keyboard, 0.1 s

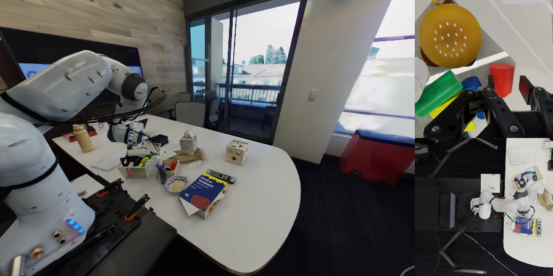R -548 604 752, -25 94 -24, -68 -35 -64, 39. Camera 655, 0 44 90, 100 1 0

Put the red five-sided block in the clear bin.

> z8
